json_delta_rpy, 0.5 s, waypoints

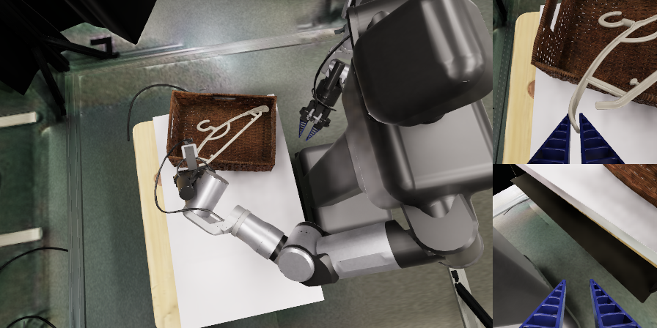R 56 -187 -17, 49 63 -61, 76 -65 -5, 29. L 485 -81 181, 17 -52 -84, -98 -7 -16, 12. Camera 356 169 1186, -4 -23 -97, -98 18 0

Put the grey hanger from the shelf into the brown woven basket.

{"right": {"position": {"x": 0.1, "y": -0.2, "z": -0.1}, "grip": 0.27}, "left": {"position": {"x": -3.2, "y": -4.7, "z": -11.4}, "rotation": {"roll": 1.1, "pitch": 0.5, "yaw": 0.5}, "grip": 0.00}}
